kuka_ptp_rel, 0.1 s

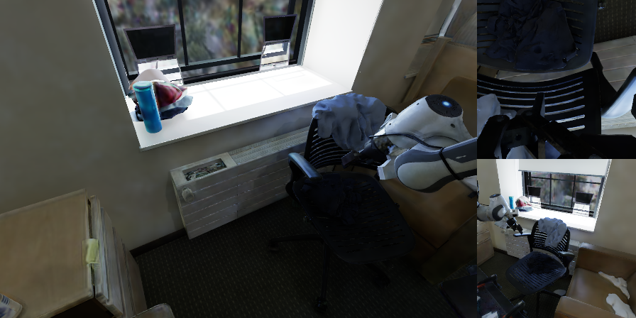R joints 77 43 -37 -119 29 172 19, 550 371 41, 43 0 -90, -4 100 -2, 88. Camera 39 886 583, 74 -14 -66, -18 -98 2

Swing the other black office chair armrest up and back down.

PTP_REL {A1 0.55, A2 1.61, A3 -0.32, A4 2.52, A5 -0.23, A6 -1.91, A7 1.42}
GRIP(88.0)
